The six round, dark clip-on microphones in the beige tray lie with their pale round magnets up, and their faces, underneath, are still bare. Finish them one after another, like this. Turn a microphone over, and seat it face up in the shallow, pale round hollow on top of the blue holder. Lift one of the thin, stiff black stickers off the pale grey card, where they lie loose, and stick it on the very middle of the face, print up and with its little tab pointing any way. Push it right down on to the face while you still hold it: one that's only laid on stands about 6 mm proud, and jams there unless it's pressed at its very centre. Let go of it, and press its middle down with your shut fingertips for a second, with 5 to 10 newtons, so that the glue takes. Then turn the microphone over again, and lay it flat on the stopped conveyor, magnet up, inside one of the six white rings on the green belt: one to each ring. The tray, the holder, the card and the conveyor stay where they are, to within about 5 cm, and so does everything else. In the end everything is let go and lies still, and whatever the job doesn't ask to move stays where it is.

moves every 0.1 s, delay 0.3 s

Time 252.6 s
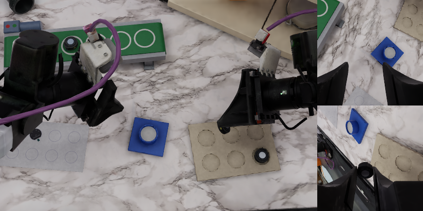C569 R531693318422561513562575523028 L480685327576553538551487415055

R465474498493503533490 L542484471514517474500
R464473498494502533490 L543483476514517475500
R467472499495502531490 L541484482513515477500
R473471501498501526490 L534488488510512481500
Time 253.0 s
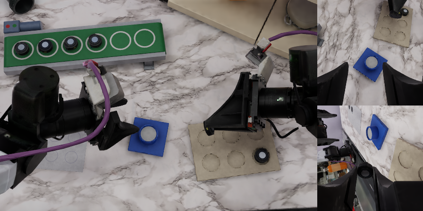C569 R523692316410541515542590509028 L489685317589532532537490407055

R475469500500501525490 L528489491508510484500
R477470499500500523490 L523489494507509486500
R480472497501500520490 L519492495505508489500
R487474498503500515490 L518497495502507493500
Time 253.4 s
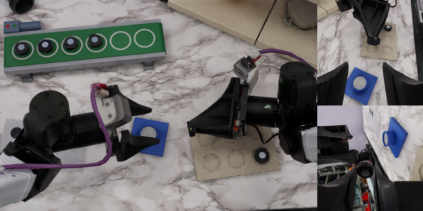C569 R515691316404521518521598498028 L499683313596513524524496403055

R493476499504500510490 L516498495501505495500
R496480500505500506490 L517499496500504497500
R497487499503500504490 L516500499499504498500
R497491499502499503490 L516501502498502498500
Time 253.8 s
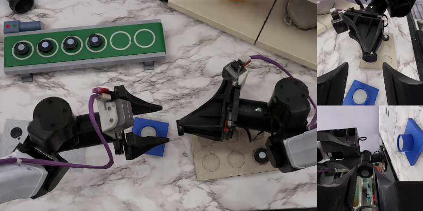C569 R510688315402506518505600495028 L503681312598503520520500402055

R497492498 L516502504498502498500
R497495498 L514503503
R497498498 L511503503
L508502504
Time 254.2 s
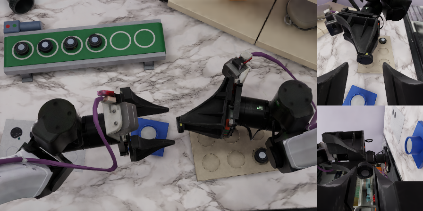C569 R510685316402502518502600497028 L506680311598502517517502402055

L508502503
L508502504
L508502504
L506502503
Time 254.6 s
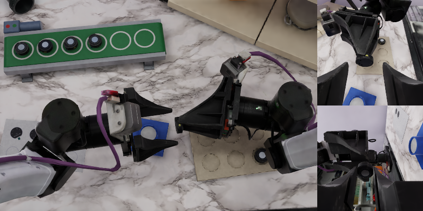C569 R510683315401500517500600498028 L507680311599501516516501401055

L504501501
hold
hold
hold
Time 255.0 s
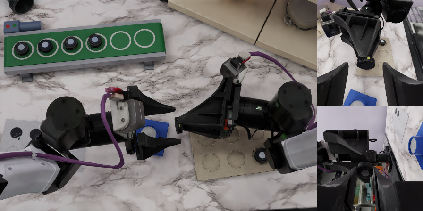C569 R510684315401501517500600498028 L509681312599501516516499401055

hold
hold
L499501500500500501460
L500501500500500501460
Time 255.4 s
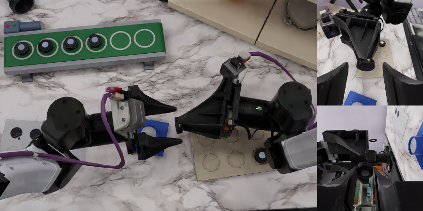C569 R510684315401501517500600498028 L509681312599500516516499401055

L500501500500500501460
L500501500500500501471
L499501500500500501471
L499501500500500501471
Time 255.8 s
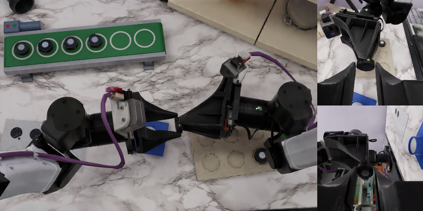C569 R510684315401501517500600498028 L509681312599500516516499401030

hold
hold
hold
hold
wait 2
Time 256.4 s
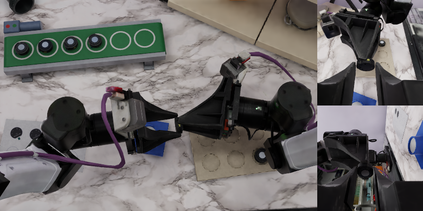C569 R510684315401501517500600498028 L509681312599501516516499401030

R500499501500501500516
R500499501500501500516
R500499501500500500514
L500497499
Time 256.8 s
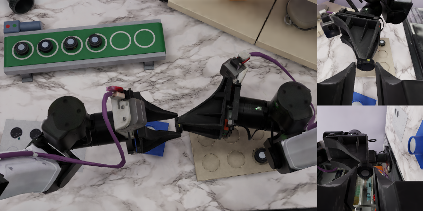C569 R510684315402501517500600497029 L509681312599501516516499401030

L500496500
L500496500
L500496500
R505498500 L501496499
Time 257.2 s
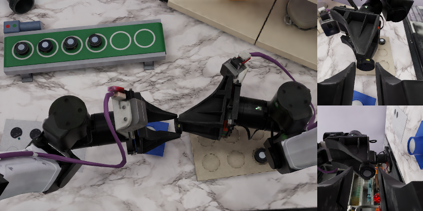C569 R509684315402501518501600497043 L509682312599503516516498401030

R511498500 L501496499
R523499499502499496500 L495499500500499500490
R534500497503499493500 L490501500499499502490
R543500491506497486500 L488505500495497509490
R545502482508494480500 L486511500491494517490
R540509473506492475500 L486519501487492524490
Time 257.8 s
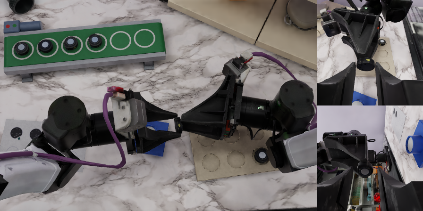C569 R512684316402503518502600497043 L509681312599501516516500401030

R536514470505491472500 L488524504484491528490
R536519466503491469500 L489531505482490531490
R538517461503490467500 L488539502480490533490
R539514460505491464500 L485541499479490534490
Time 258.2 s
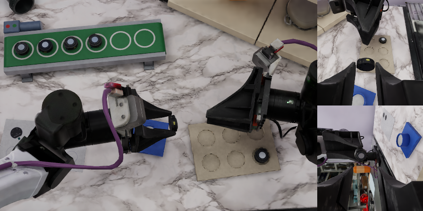C569 R523681317403514520516598508043 L506677312597510520520499402030

R537511458507490463500 L483538498480490533490
R534512457506490463500 L482533498481490533490
R531513459505490465500 L482534498482490533490
R528515464503492468500 L482537497481490533490
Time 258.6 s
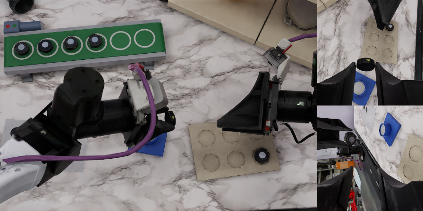C569 R529684314407532518534593514043 L506680315591532525529493404030

R525514470503494469500 L480540496481490534490
R521510474505494470500 L479538495481490534490
R520507478506494471500 L479534495481490533490
R520506481507494471500 L479531494481490532490
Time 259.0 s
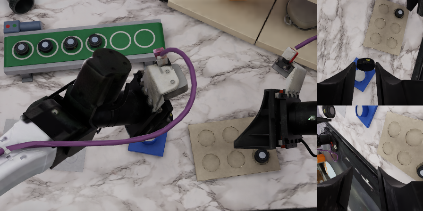C569 R539686305423562516564572527043 L504683317576558527541489409030

R520506483507495471500 L478531493481489532490
R520506483507496471500 L478531492481489532490
R520505484508497471500 L478530491481489533490
R521505486508497471500 L478529490481489533490
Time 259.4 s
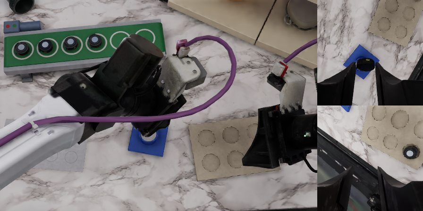C569 R543687299439577517577553536043 L503687319560577524549490413030

R520506486507498472500 L477527489482489532490
R518507490504501478500 L477522487485491526490
R517506492503503482500 L477520486485491525490
R516506493502504484500 L479517486486491524490
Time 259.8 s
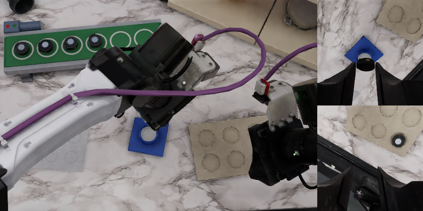C569 R546688294462590522584524548043 L502693321535592517559492420030

R513505492502503486500 L483516489487491523490
R510505493501503490500 L483519487488493520490
R509504495500504494500 L480519485488494518490
R508504496499505496500 L481517486490495515490
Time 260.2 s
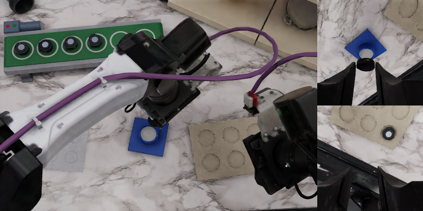C569 R549689292476593527585507552043 L500696321518598510565495424030

R506505495498504498500 L485513489492496512490
R505505495498504498500 L487510490494497510490
R504505495498503499500 L488508490494497508490
R503504495 L489508491495498508490
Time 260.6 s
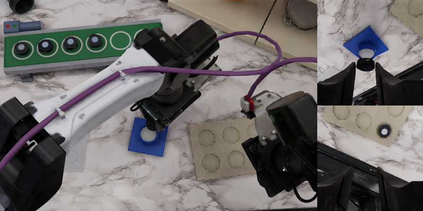C569 R550689292482594529586501552043 L499699320508600504568498427030

R502504496 L489508491495498507490
R501502498 L490508491495498507490
L491507491495498507490
L493506493496499505490
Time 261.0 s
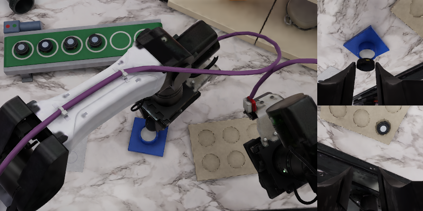C569 R551689291484594528587500549043 L498700320506600504569498427030

L496502495497499503490
L498499498
L499498500
hold
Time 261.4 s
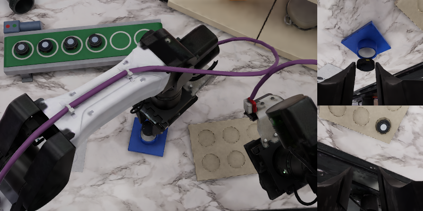C569 R552690290484595528587500549043 L496702318501600499570499429030

hold
hold
L502503501
L503506501
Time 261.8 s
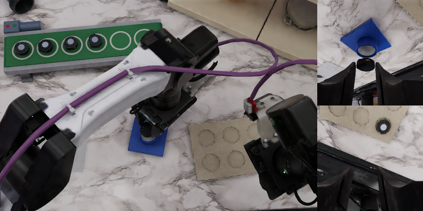C569 R552690290484595528587500549043 L496702317500600498570499429030

L504508501
L504511502
L503514502
L502512501
L501512500
L499512498
L498512497
L498510497
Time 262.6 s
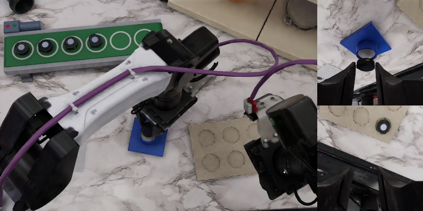C569 R552690290484595528587500549043 L496703318500600499570499429030

L499508498
L499508498
L499508498
L498507498
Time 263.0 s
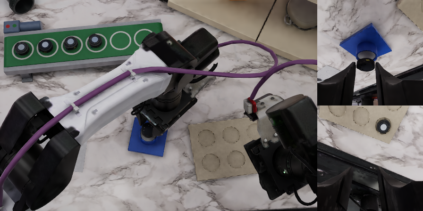C569 R552690290484595528587500549043 L496704318500600499570499429030

L499504498
L500502499
hold
hold
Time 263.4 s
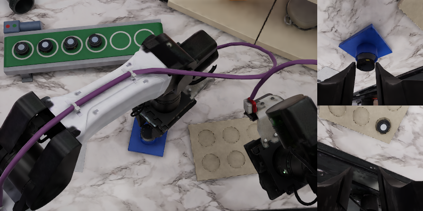C569 R552690290484595528587500549043 L496706317500600498570499429030

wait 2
L501503500500501500514
L502507500500501500507
L502507500500501501506
L502506500
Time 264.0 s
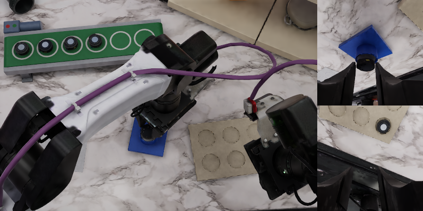C569 R552690290484595528587500549043 L496706317500600499570499429030

L500496500
L499485500
L493476501501498499500
L487467503501496499500
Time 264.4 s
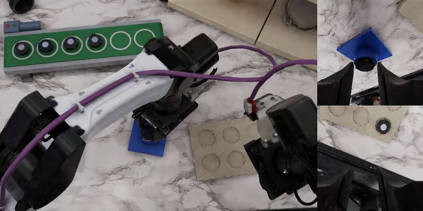C569 R552690290484595528587500549043 L496708317499600498570499429036

L474467505502491498500
L463466506503487497500
L453469508503484497500
L451478508503483497500
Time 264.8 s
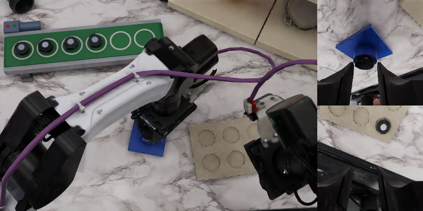C569 R552690290484595528587500549043 L495707316497600496571499429036

L454487508504483497500
L455494506503484498500
L471493507504489497500
L472493509505489497500
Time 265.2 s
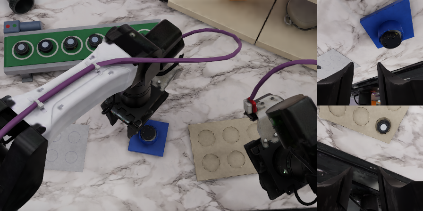C569 R552690290484595528587500549043 L481702317498600496581499441036

L470495509506488497500
L461497508505486497500
L469494509505488497500
L469495511505488497500
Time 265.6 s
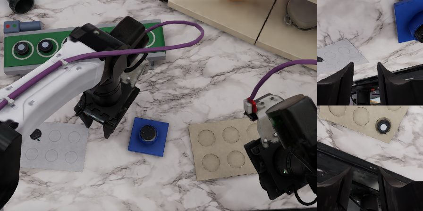C569 R552690290484595528587500549043 L469704317498600495588500452036

L469497510505489497500
L461500507505487498500
L468497507505489498500
L470497508505490498500
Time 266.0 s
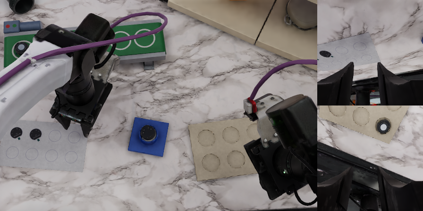C569 R552690290484595528587500549043 L458705317498600495593500464036

L474497509506492498500
L472499508505492499500
L472498508505492499500
L477497508505494499500
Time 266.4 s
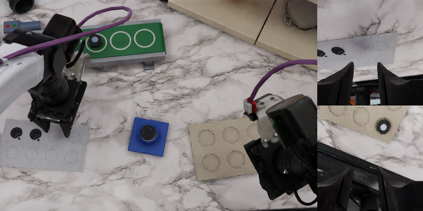C569 R552690290484595528587500549043 L447708317499600495597500477036

L482497507505496499500
L485496506505498499500
L487496506505499499500
L488495506505499499500
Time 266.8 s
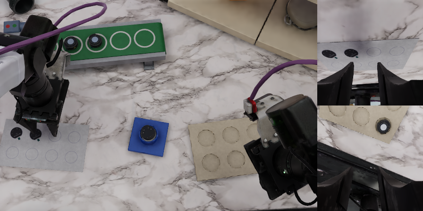C569 R552690290484595528587500549043 L440710318500600495599500487036

L490495506505500499500
L490496506504501499500
L491497506504502499500
L493496506504502499500
